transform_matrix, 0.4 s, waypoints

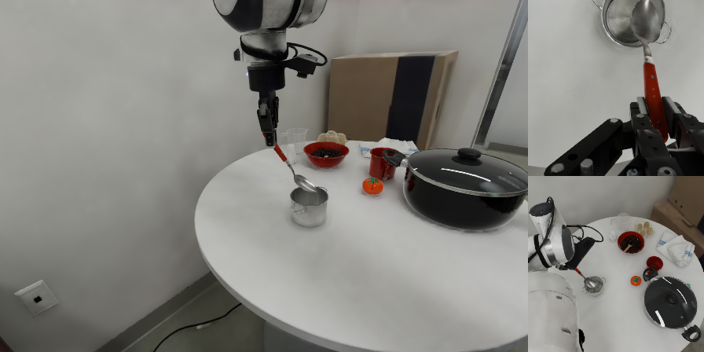R 670 175 211, -3 -2 -100, -82 57 2, 16. Camera 161 398 412, 83 -32 -46, -39 -92 -6
matrix: -0.566 -0.824 -0.033 0.670 -0.824 0.567 -0.019 0.175 0.035 0.016 -0.999 0.211; gripper: 0.016

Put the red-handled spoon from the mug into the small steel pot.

matrix: -0.580 -0.814 -0.031 0.678 -0.813 0.581 -0.039 0.172 0.050 0.003 -0.999 0.210; gripper: 0.000
